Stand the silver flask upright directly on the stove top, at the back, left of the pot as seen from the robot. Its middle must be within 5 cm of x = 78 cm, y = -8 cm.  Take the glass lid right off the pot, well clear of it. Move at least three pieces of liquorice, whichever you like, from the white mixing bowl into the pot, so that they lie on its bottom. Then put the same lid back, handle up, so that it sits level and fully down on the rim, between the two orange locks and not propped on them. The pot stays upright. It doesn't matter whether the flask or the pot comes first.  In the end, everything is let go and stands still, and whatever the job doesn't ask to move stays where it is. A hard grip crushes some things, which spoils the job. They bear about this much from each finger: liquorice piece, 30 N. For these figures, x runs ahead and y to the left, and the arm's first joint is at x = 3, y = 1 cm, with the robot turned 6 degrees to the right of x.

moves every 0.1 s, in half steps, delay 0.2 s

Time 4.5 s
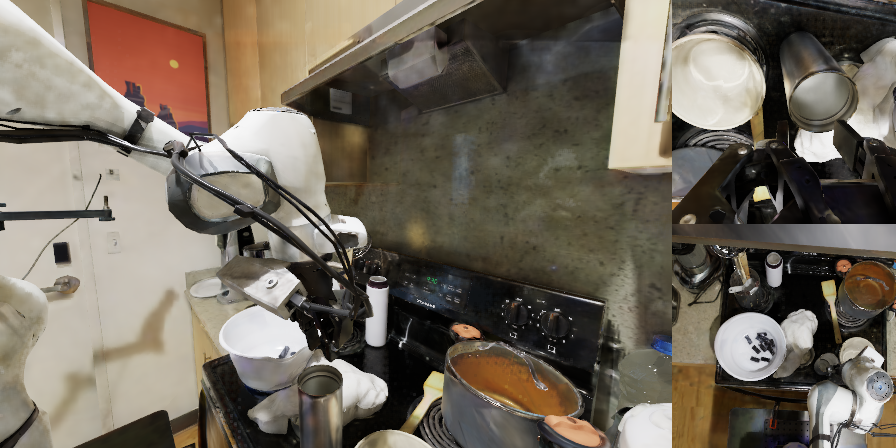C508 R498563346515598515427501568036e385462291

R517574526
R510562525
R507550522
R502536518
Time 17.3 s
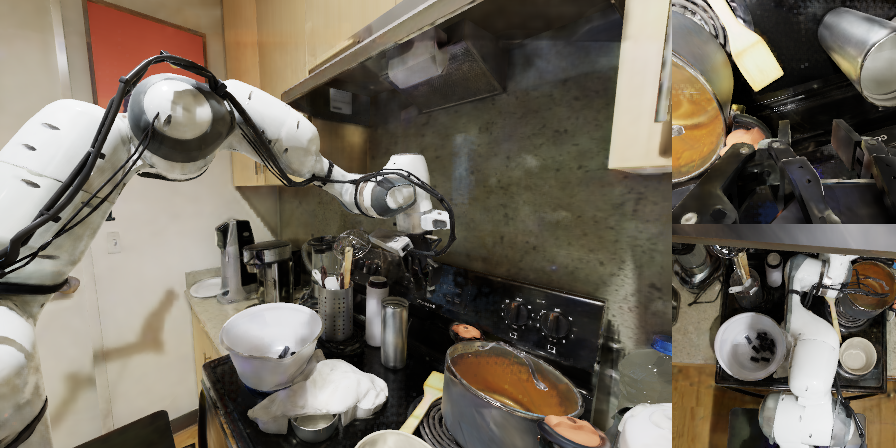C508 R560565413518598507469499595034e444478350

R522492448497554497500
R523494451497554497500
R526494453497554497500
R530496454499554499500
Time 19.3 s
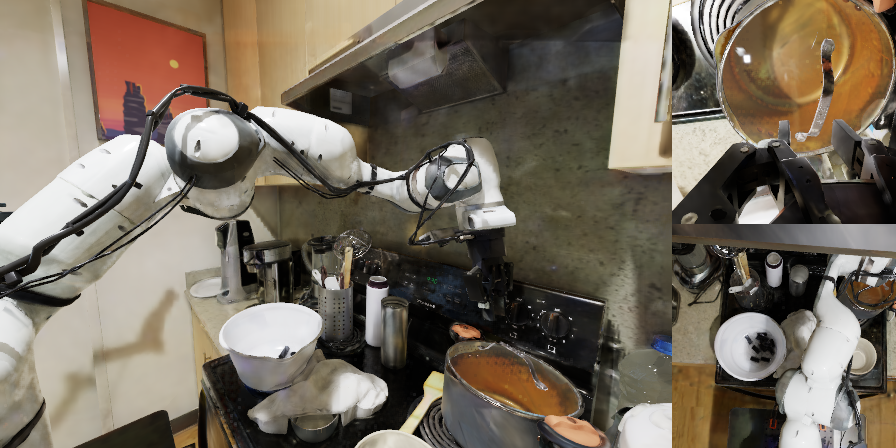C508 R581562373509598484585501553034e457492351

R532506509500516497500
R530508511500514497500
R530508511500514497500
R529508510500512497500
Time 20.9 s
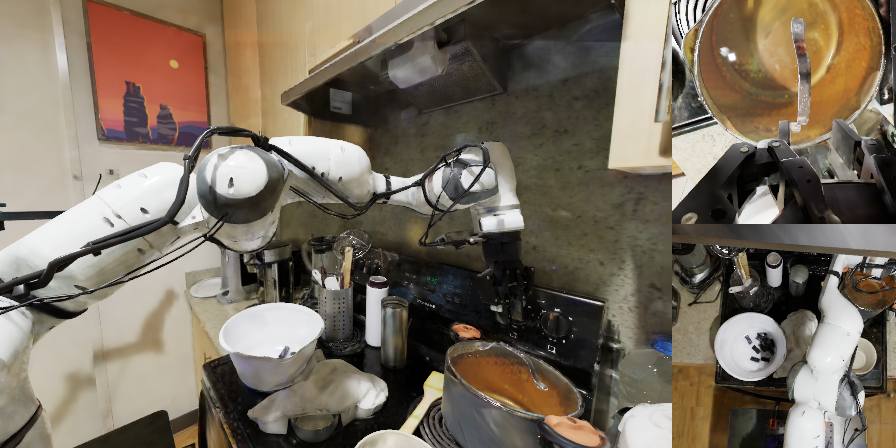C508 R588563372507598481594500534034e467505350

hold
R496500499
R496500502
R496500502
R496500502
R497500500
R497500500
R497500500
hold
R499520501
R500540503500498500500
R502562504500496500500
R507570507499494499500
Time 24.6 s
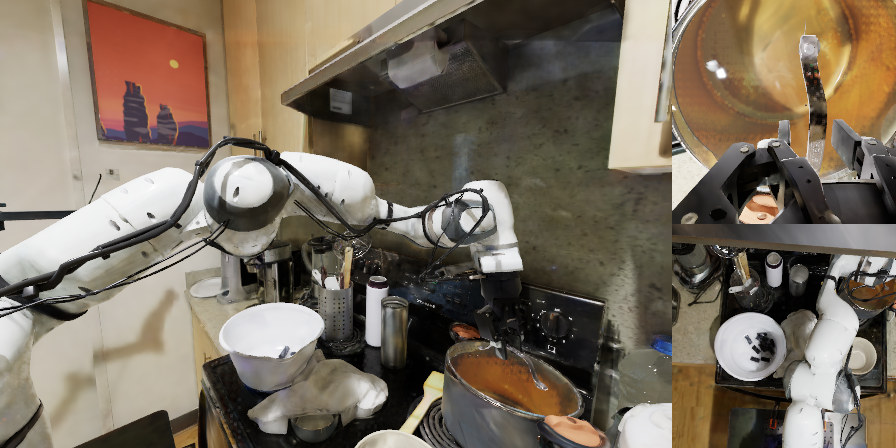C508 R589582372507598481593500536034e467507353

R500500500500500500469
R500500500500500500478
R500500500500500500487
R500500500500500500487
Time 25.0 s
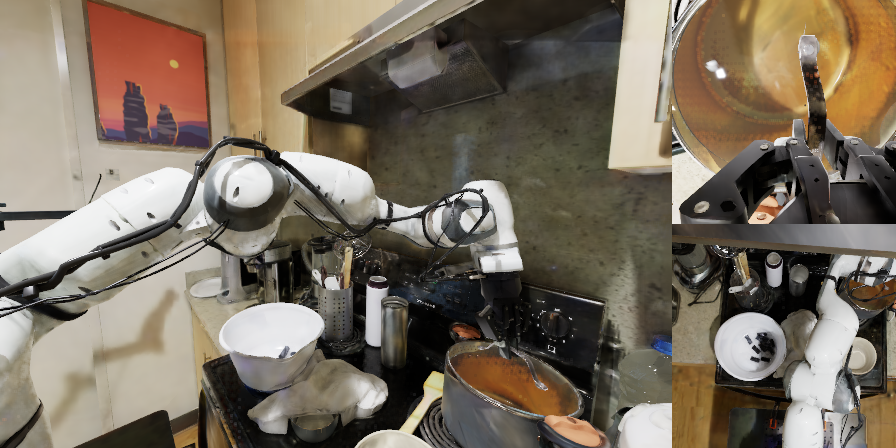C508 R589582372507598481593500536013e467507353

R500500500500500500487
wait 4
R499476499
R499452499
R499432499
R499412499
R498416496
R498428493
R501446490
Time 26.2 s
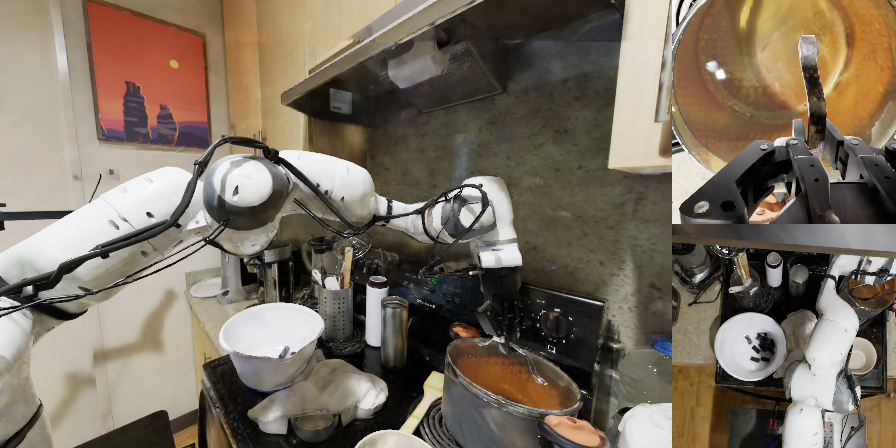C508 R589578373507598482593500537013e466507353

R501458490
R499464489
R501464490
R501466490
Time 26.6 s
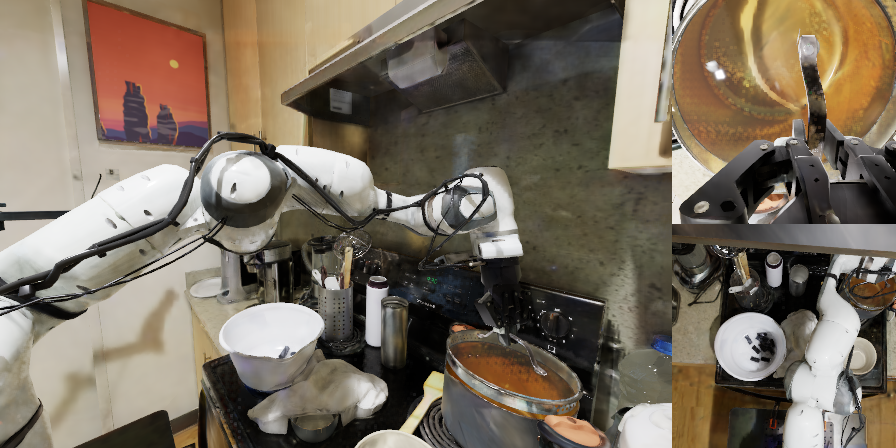C508 R589575373507598483593500537013e466506352

R502474491
R501484493
R498496496
R499502499
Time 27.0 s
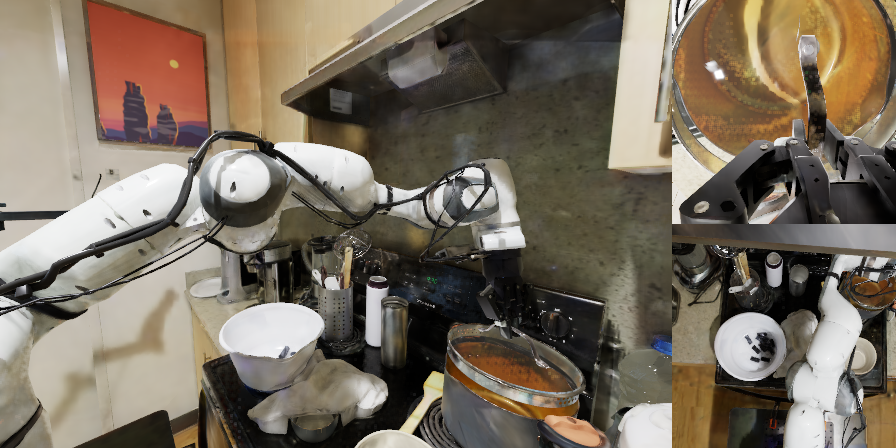C508 R589571373507598483593500536013e467505351

R499506499
R499506501
R499506501
R499506501
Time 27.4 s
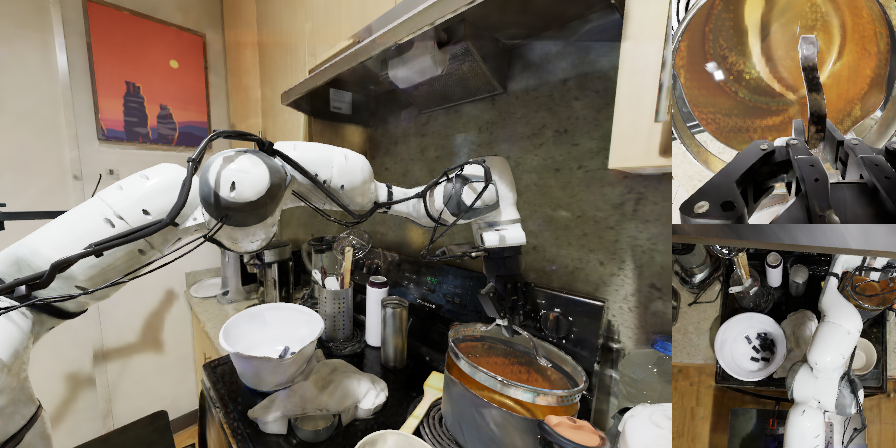C508 R589570372507598482593500537013e467505351

R499506501
R499506501
R499506501
R499504501
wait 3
R503498500
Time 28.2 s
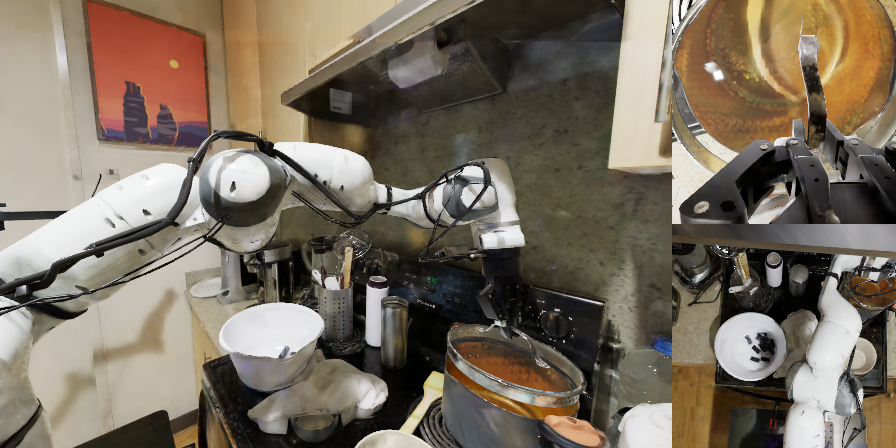C508 R589571372507598481593501537013e466505352

R503498500
R480496498
R456492496
R424486492
R396478491
R379472489
R399478490504502504490
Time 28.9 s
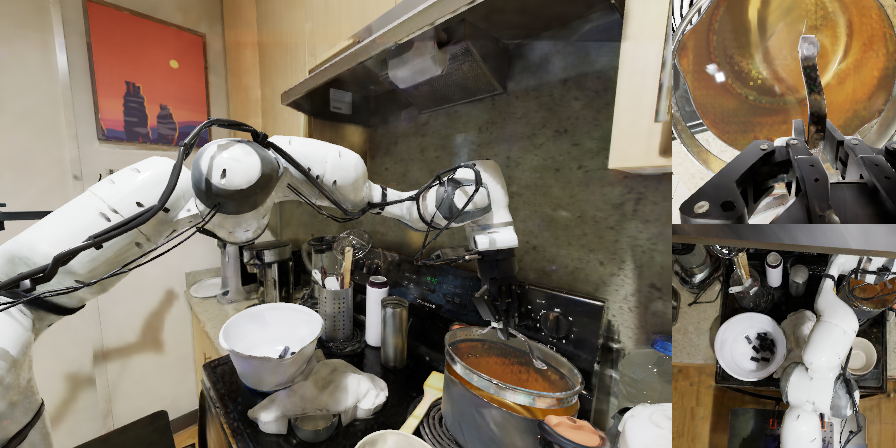C508 R586571372509597479593499537013e462500353

R397478486504502504490
R400478480506504502490
R395474476504504501490
R411476483506504500490
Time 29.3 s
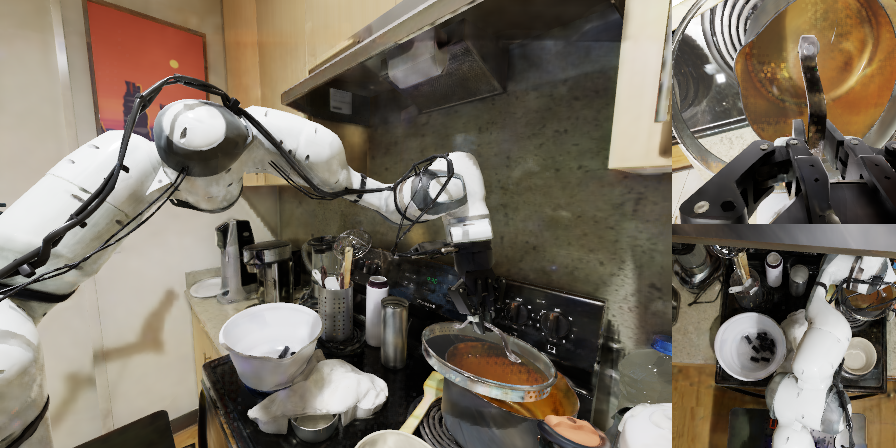C508 R575568371508597479592501538013e452488355

R408478477507504501490
R407480469507504501490
R404482458506504500490
R420484466507504498490
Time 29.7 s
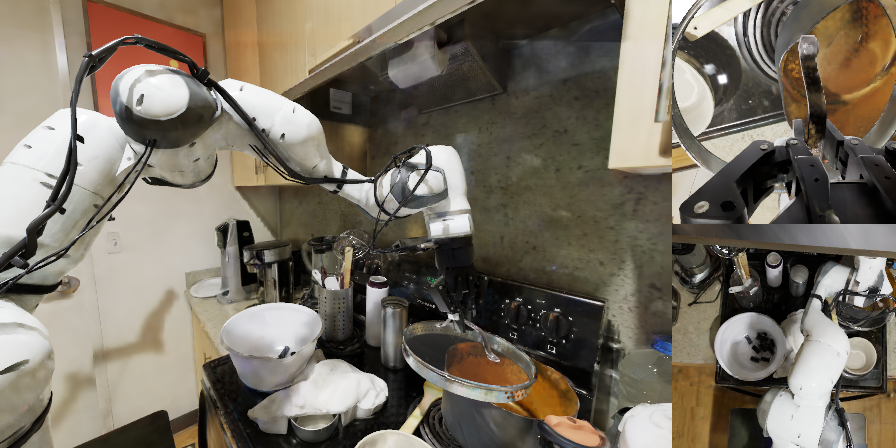C508 R563565368507597479592502538013e442478351

R423490461507502498490
R425496455507502498490
R422498444507502498490
R437498457507504498490
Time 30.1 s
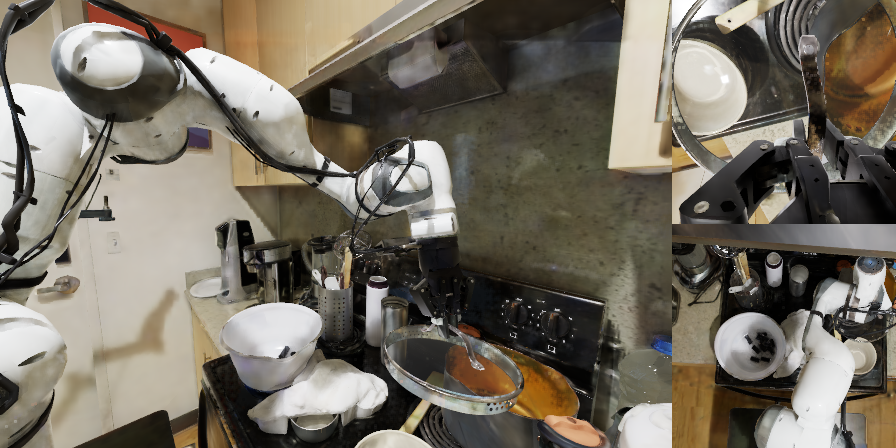C508 R553564361507597478593502538013e434470344

R434496457510504498490
R434496454510504498490
R429496448508502497490
R441494461510502498490
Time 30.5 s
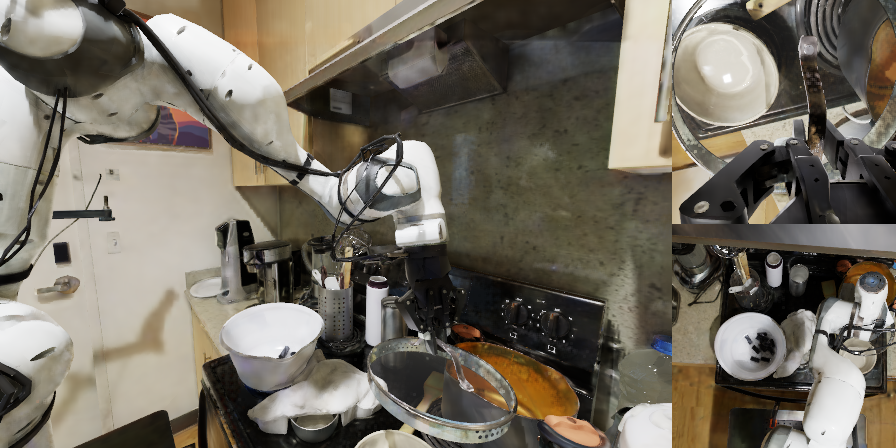C508 R543565351506597477593503537013e428464333

R440498462511502497490
R440504460511502497490
R436510451510502495490
R450506466508504497490
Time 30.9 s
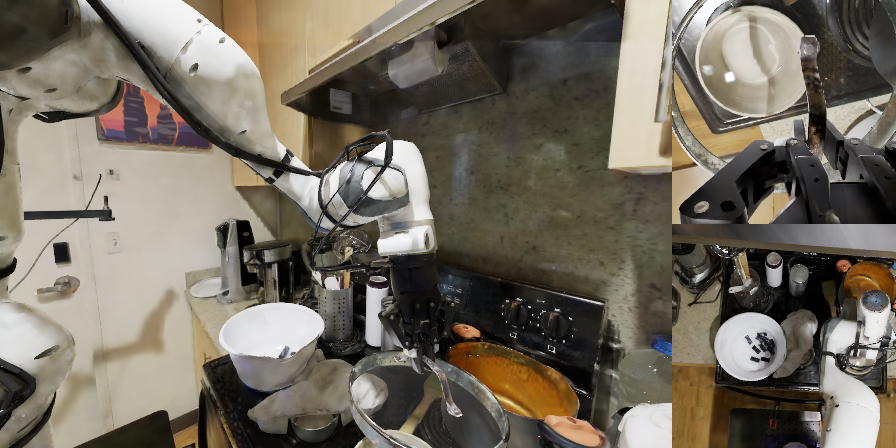C508 R536567343506597477593503538013e424460322

R463526478510504495490
R480542490510504495490
R491554492507504495490
R497550492504504496490
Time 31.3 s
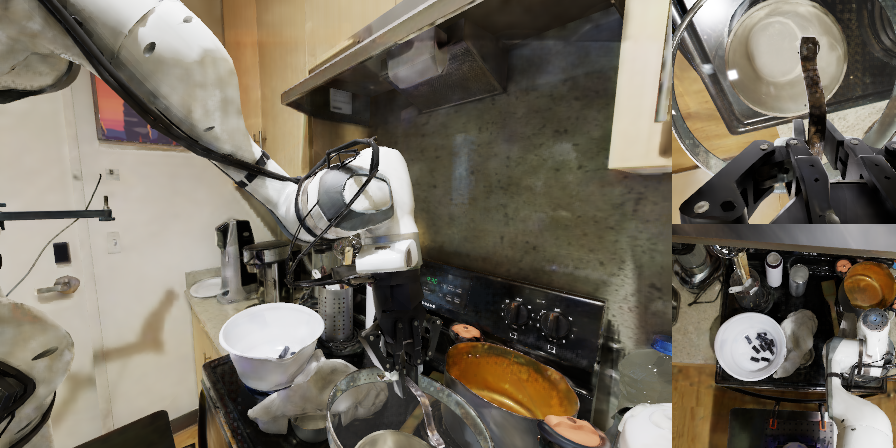C508 R527572336506598479592503538013e420459311

R505542494501506496490
R514534496501506496490
R518528498501506496490
R520524499501506496490
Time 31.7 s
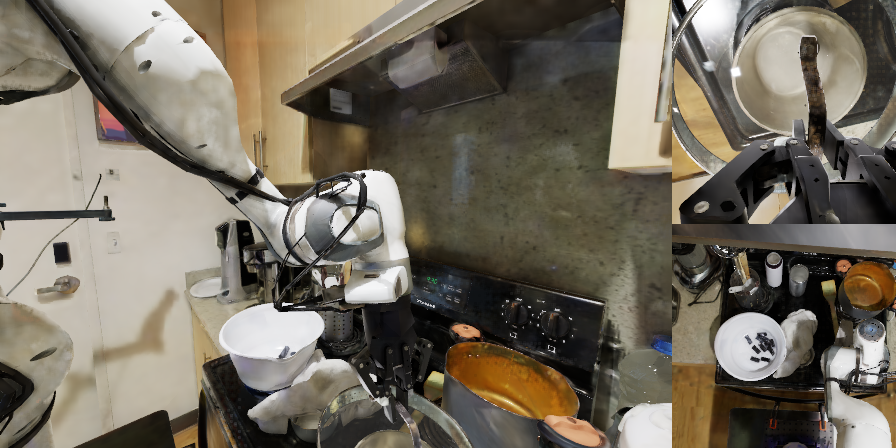C508 R524580335506598481592502539013e420459311

R518520498503506497490
R517516499503506497490
R518514498501506499490
R518512498
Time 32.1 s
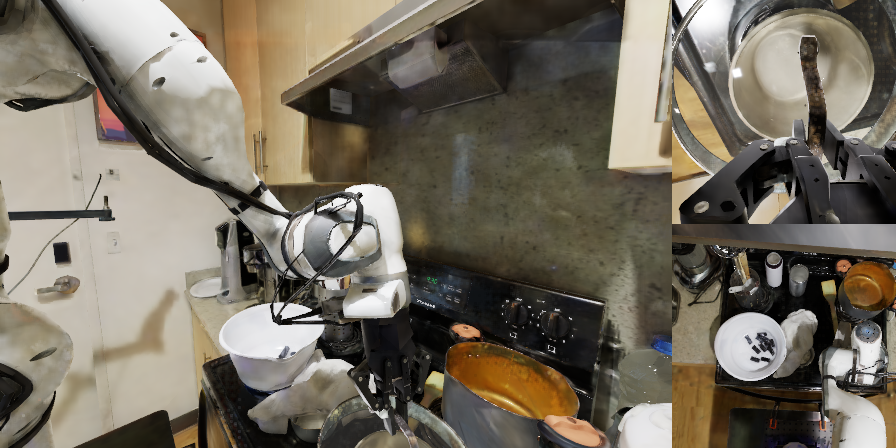C508 R524585335507598480592501539013e422459315

R518512498
R518506498
R515502498
R514500496
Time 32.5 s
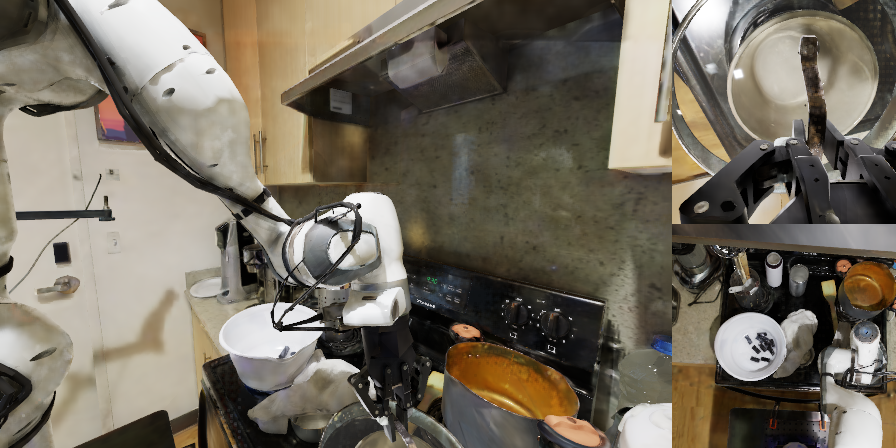C508 R524587335507598480593501537013e423459318

R514498496
R514498496
R514498496
R514498496
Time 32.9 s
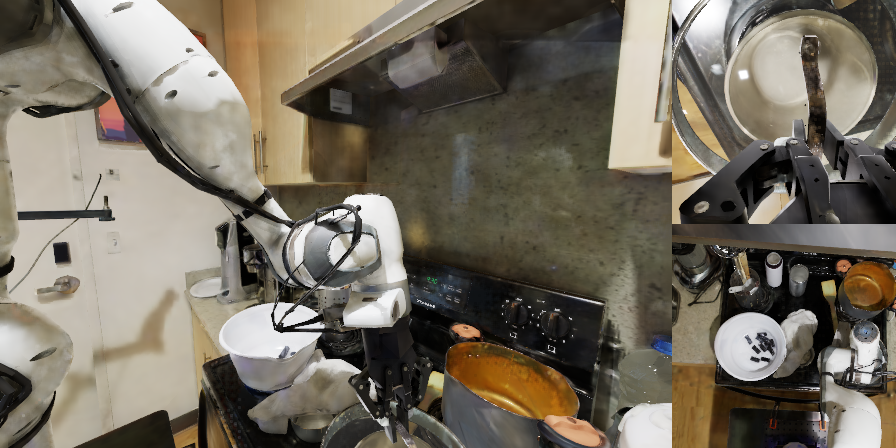C508 R524588335507598480593501537013e423460319

R513496498
R508496499
R506496502
R504496504
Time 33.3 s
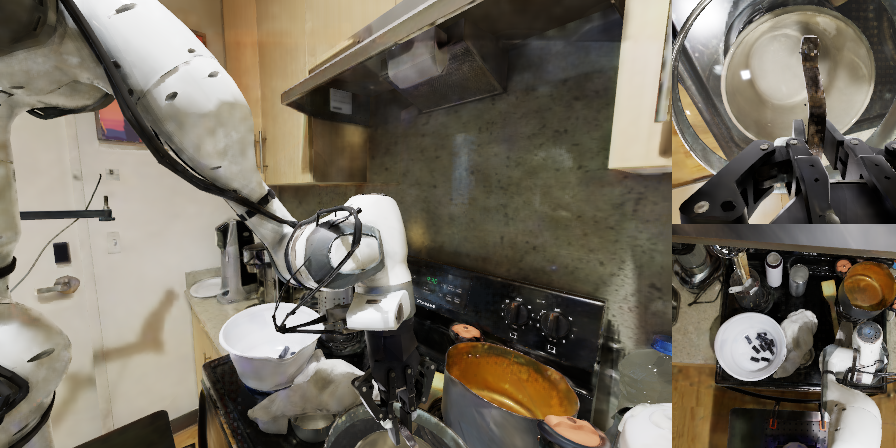C508 R526588334507598481593501536013e424460319

R502496504
R500496503
hold
hold
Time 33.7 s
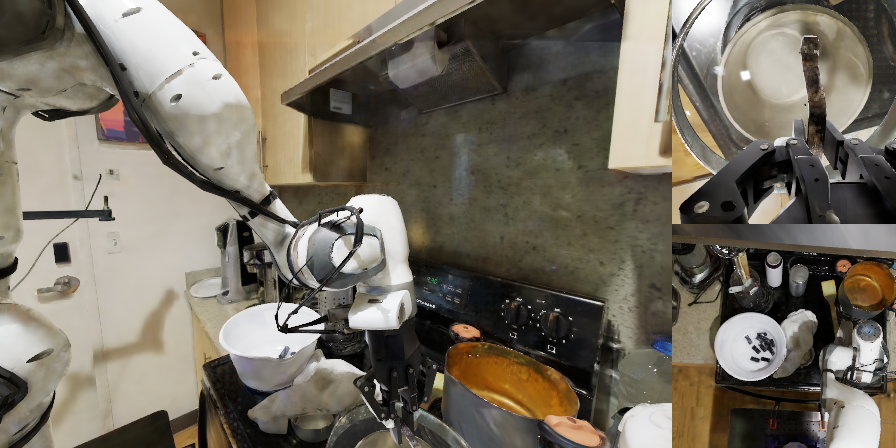C508 R526588334507598480593501536013e424460320

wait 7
R497498500501500501515
R497498500501500501515
R497498500501500501515
R494502498501500501508
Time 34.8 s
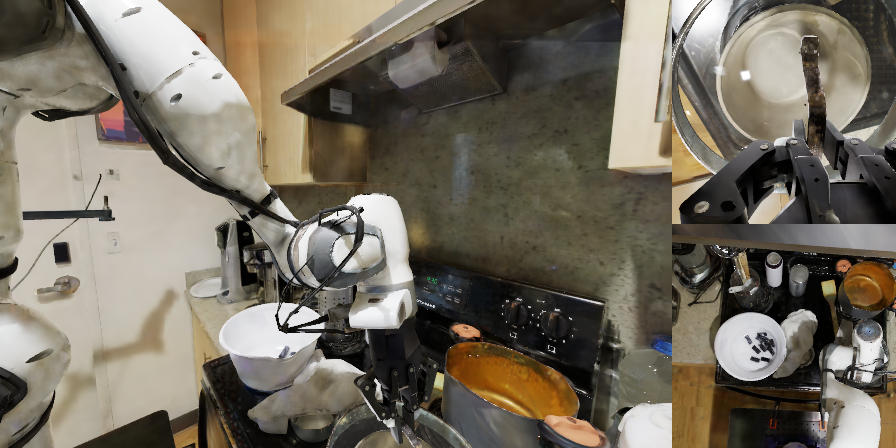C508 R526588334507598480593500536013e424460320

R490508496
R490512496
R491512498
R493512499
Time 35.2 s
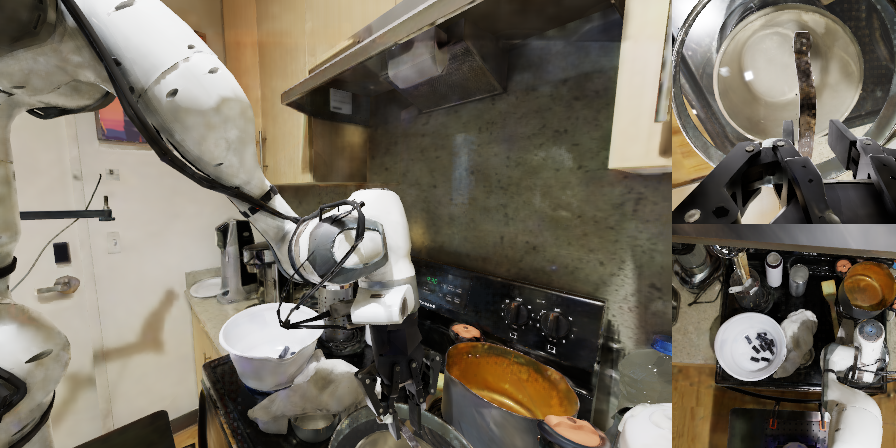C508 R527586335508598482593499536028e424460319

R494510500
R497506500
R501504501
R503478503
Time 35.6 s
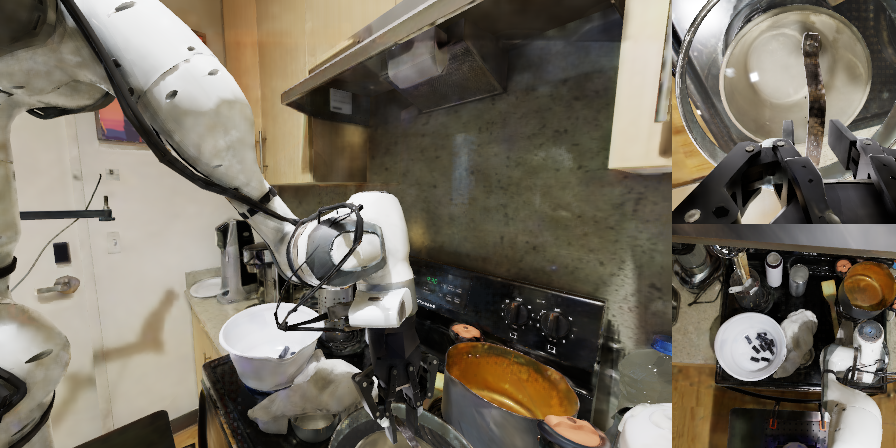C508 R526587334507598481593501536028e424460319

R503452503
R484424524
R463400542
R445418558
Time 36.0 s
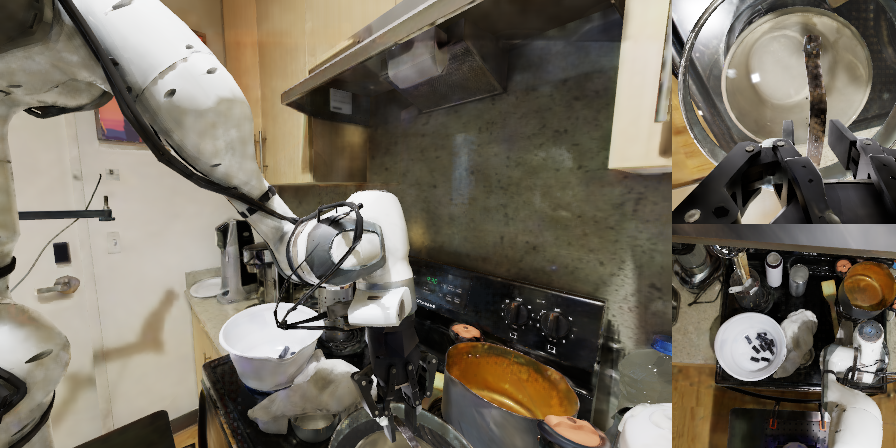C508 R525586335506598481593501537028e423460317

R435444568
R430474566501504496500
R443492546
R442502547498504496500
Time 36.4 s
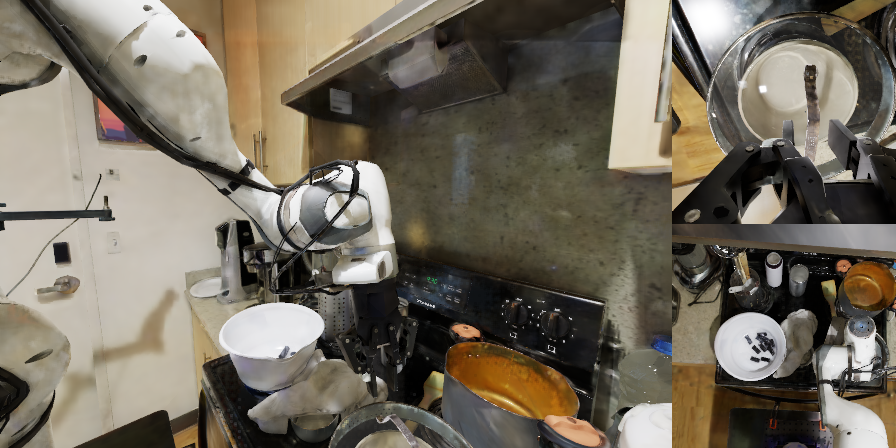C508 R520576343506598482592501538028e418458309

R439502550497506497500
R433502561497506497500
R446500549498504496500
R446500549498504496500
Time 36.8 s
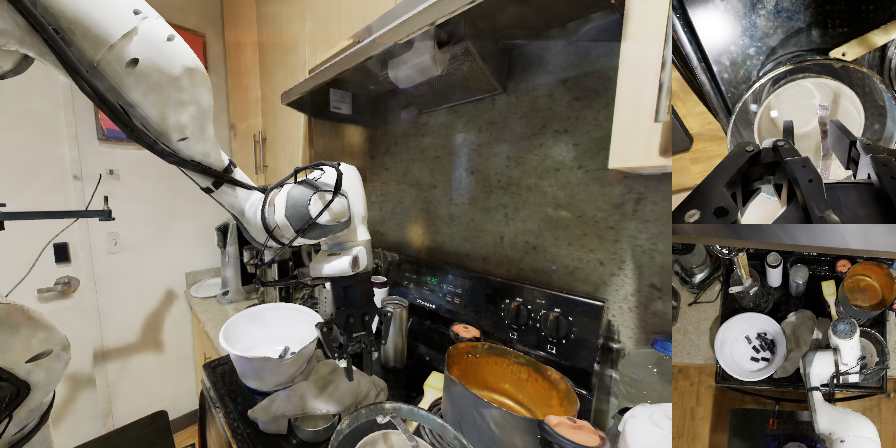C508 R510576352506598483592501539028e415458306

R442500550498506496500
R435500558498506496500
R445498547498506496500
R444498552
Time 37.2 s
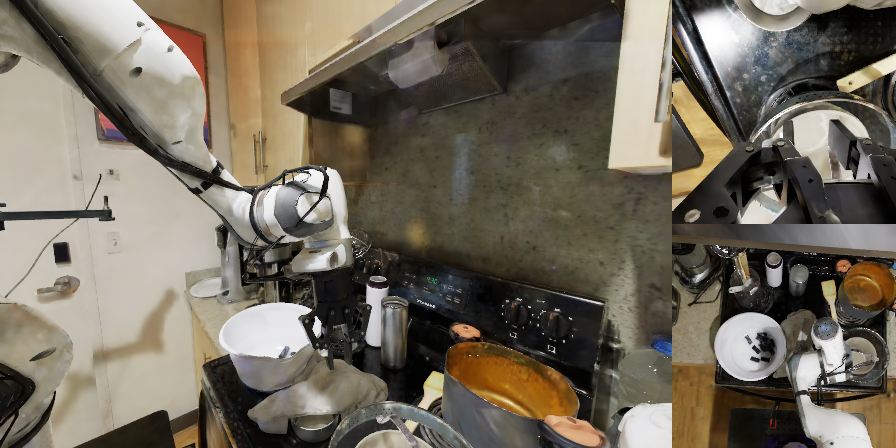C508 R503577361506598483592501539028e414458306

R439500553
R433500561
R442500550
R441502552501506501500
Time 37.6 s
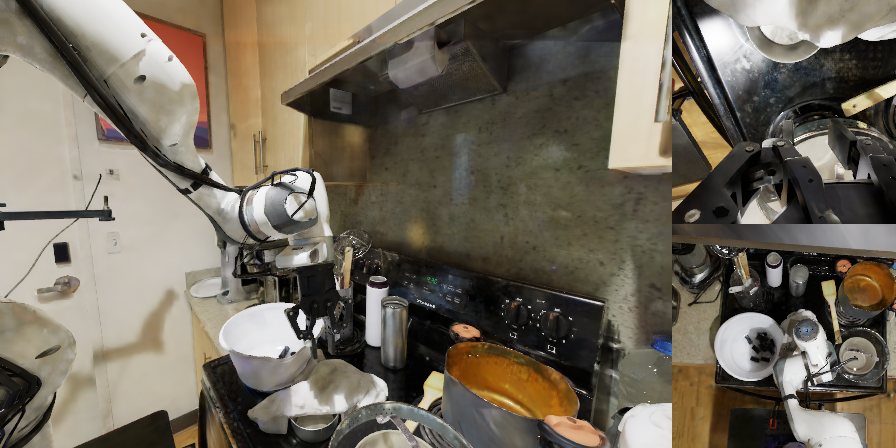C508 R495577369507598482592500539028e413458306

R440502556501506501500
R433504563501506501500
R445502550500506500500
R442504553499508499500
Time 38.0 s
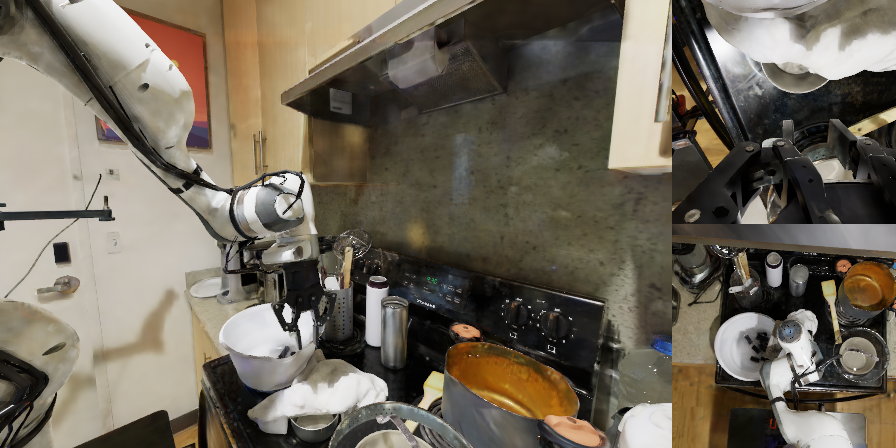C508 R486578378507598483592501540028e412458308

R442506556499508499500
R437510565499508499500
R449510551497508497500
R449516554497508497500
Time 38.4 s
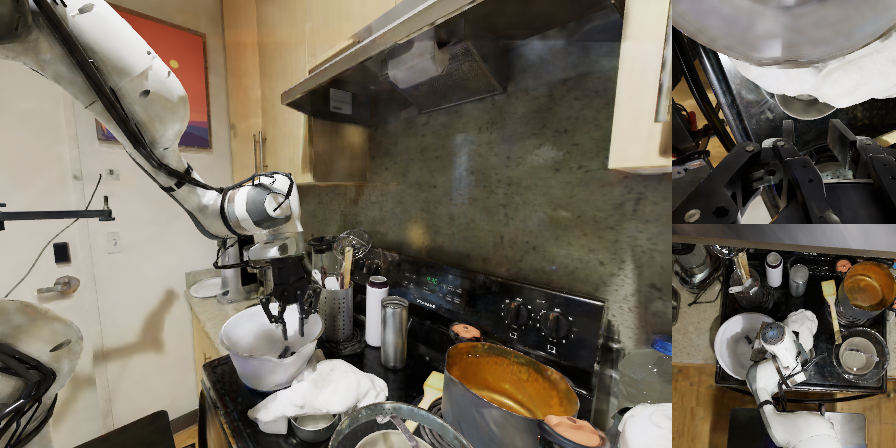C508 R479578385506599484592500540028e411457309

R450520560499508499500
R445524568499508499500
R460520560500506497500
R464534562500506497500
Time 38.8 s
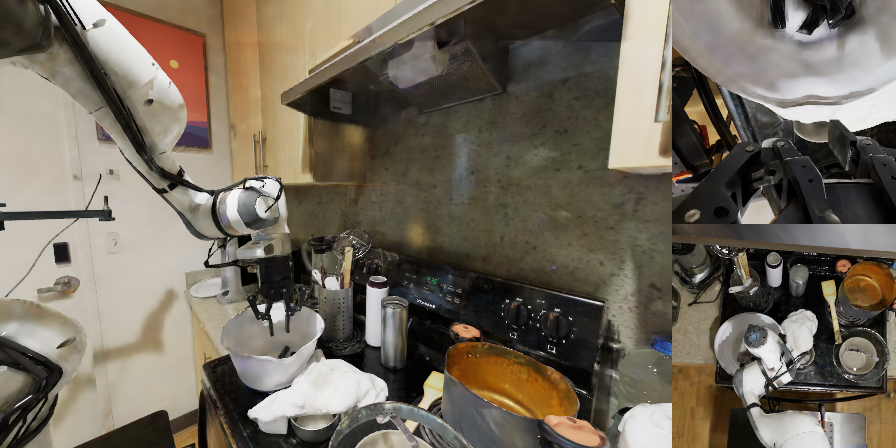C508 R470579392506599484592501540028e411457312

R466546566500506497500
R462558570500508497500
R471550560501508496500
R476556554500508494500
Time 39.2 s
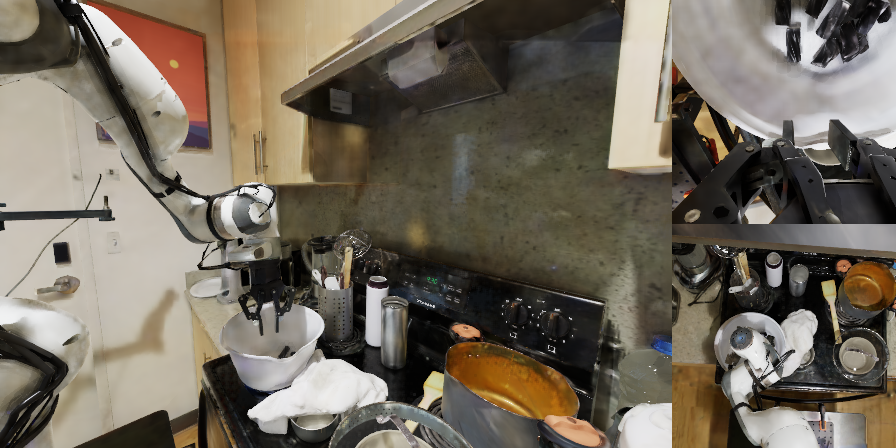C508 R461584400505599484592502540028e411457319

R482558548501506496500
R484558545501506496500
R485554541501506496500
R488546538501508496500
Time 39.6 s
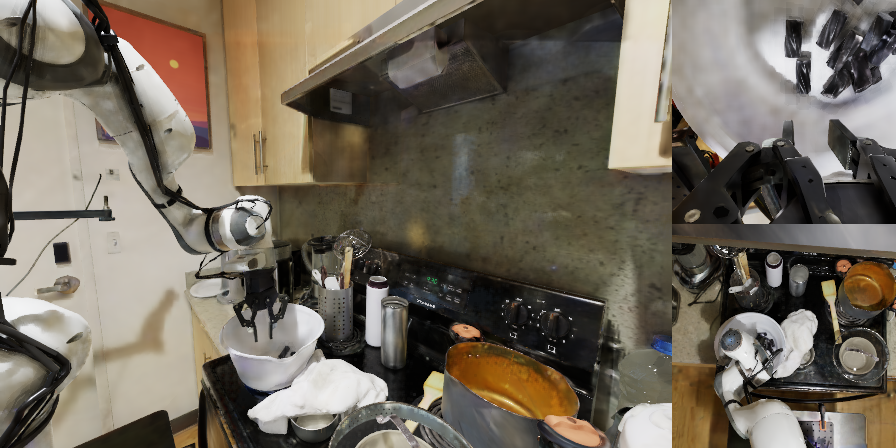C508 R456592405505599484592502540028e411458327

R493530532501508496500
R496524529501506496500
R497522527503506497500
R496522529503506497500
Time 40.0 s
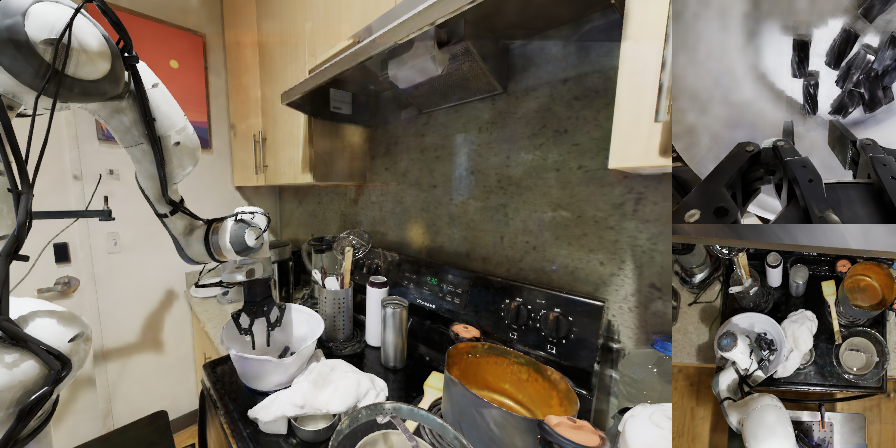C508 R454598408505598483592502539028e412460333

R495522527503506497500
R496524526501506496500
R496524526501506496500
R496520526501506496500
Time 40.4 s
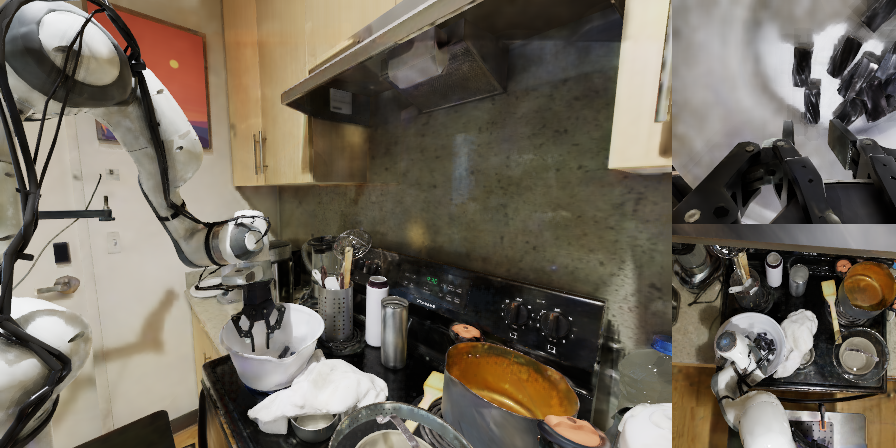C508 R453600409505598483592502539028e412461336

R499516523503506497500
R500510521503506497500
R501506520503506497500
R501504520501506496500
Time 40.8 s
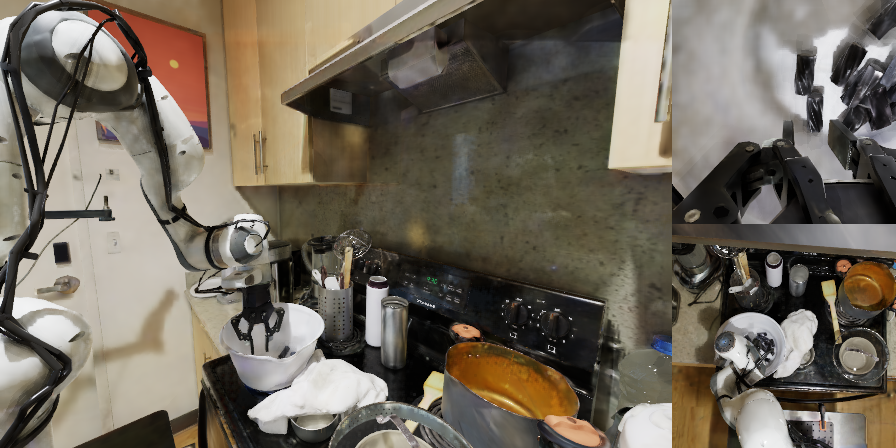C508 R453602410505598483592502539028e412461338

R502504518501506496500
R502506515501504496500
R502506510
R504504504
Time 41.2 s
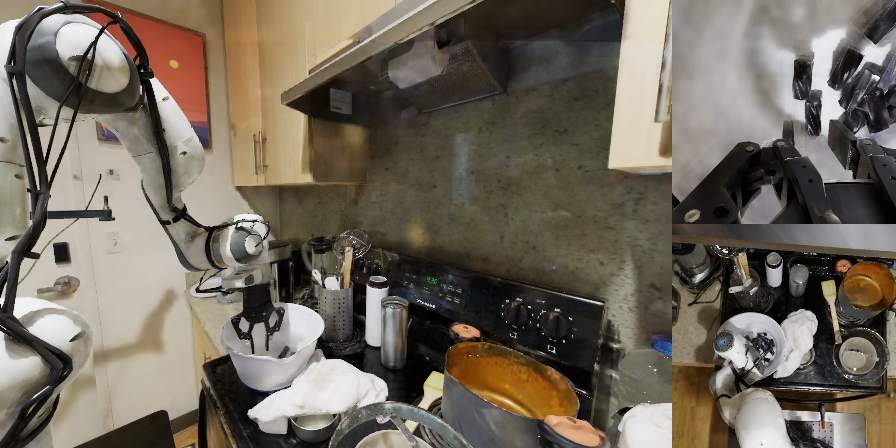C508 R452602411505599484592501538028e412461339

R506500500
R505498497
R505496497
R503496497
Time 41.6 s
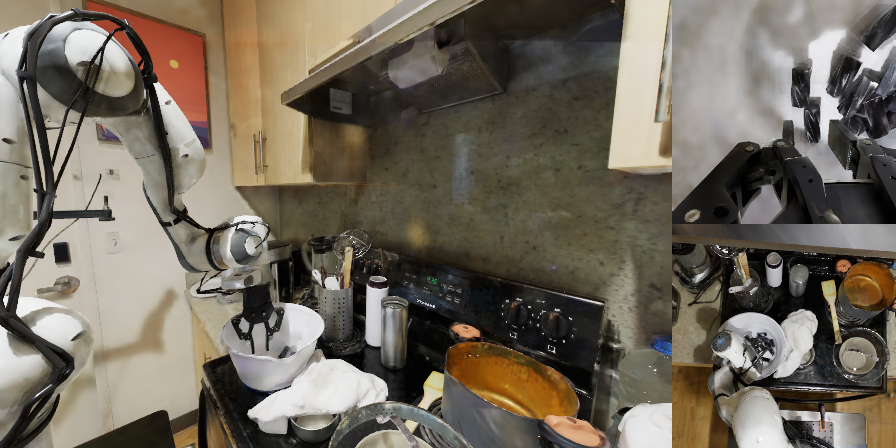C508 R452603413506598484593500537028e412462341

R503498497
hold
hold
hold
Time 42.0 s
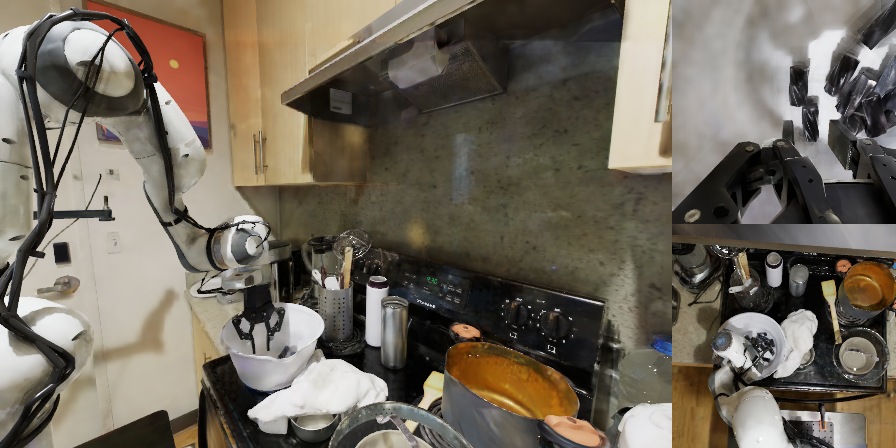C508 R453603413506598484593500537028e412462341

hold
hold
R495522503506502502500
R492544509512504505500
R492546506509506505500
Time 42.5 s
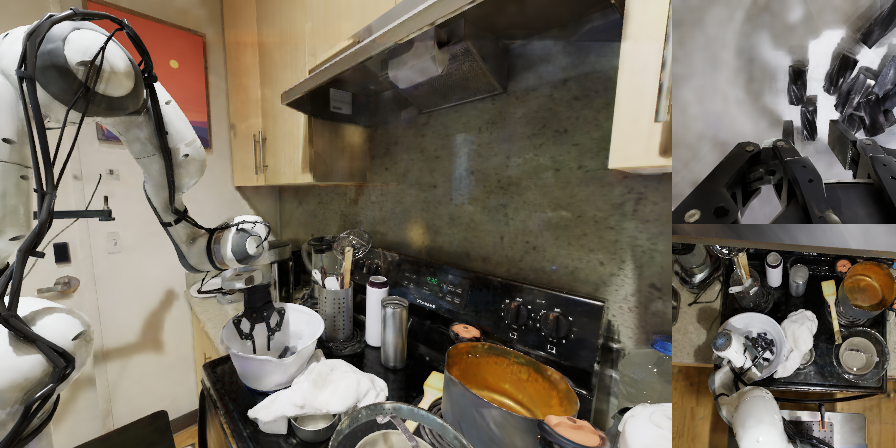C508 R453603412507598484593500537028e412462341

R492556501507506507500
R493558502506506505500
R496548502506504505500
R499546499503504505500
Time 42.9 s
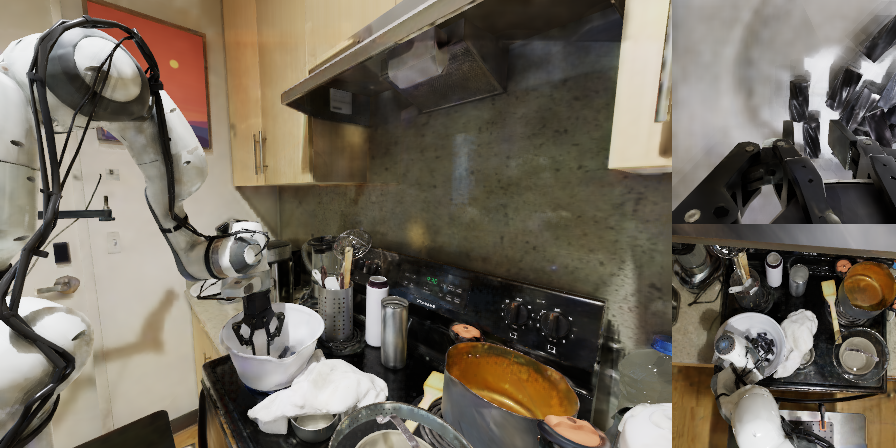C508 R452608414506599489593498536028e413463343

R499540499500504506500
R500536497
R499530499
R500528500
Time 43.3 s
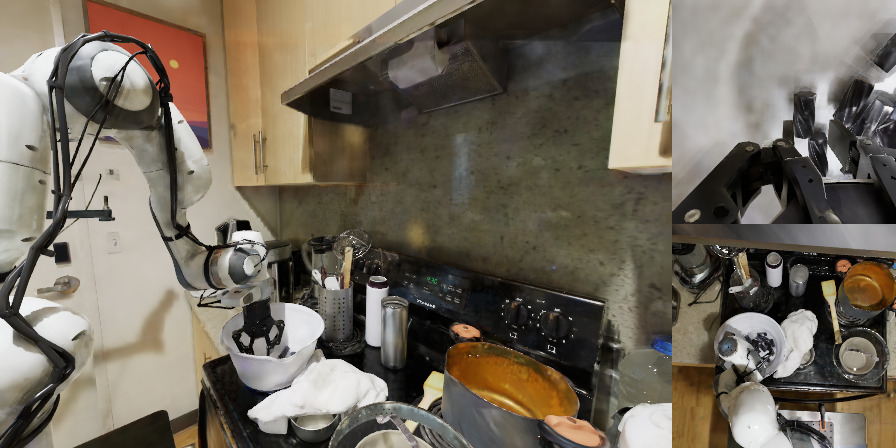C508 R452614414506599490594498535028e413465348

R500526500
R499528501
R499528501
R499526501
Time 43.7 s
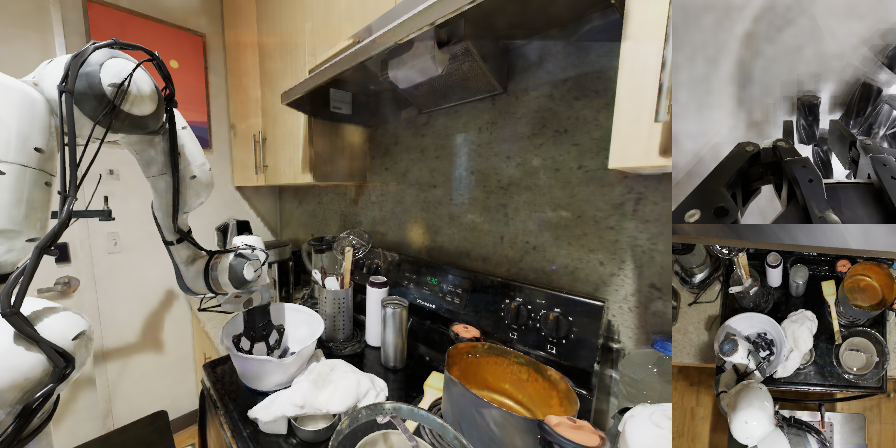C508 R452617414505599490594498535028e413466350

R499522501
R500516503
R499512504
R499510504
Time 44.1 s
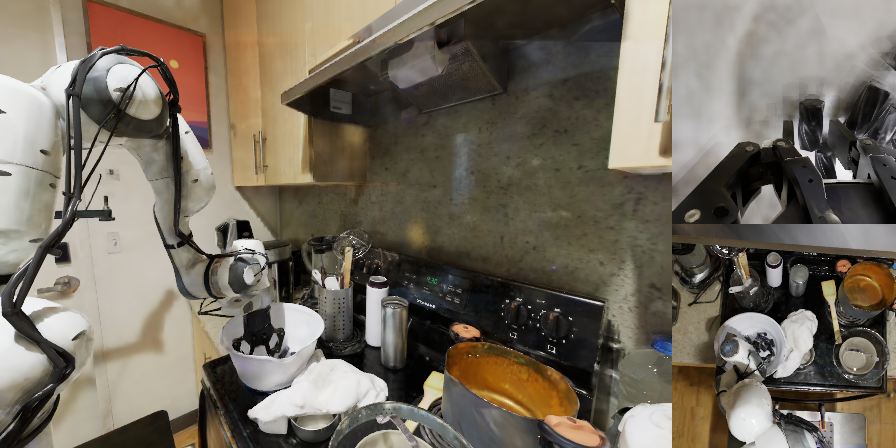C508 R452619414506599490594498535028e413467352

R499510504
R499510504
R499508504
R500506503
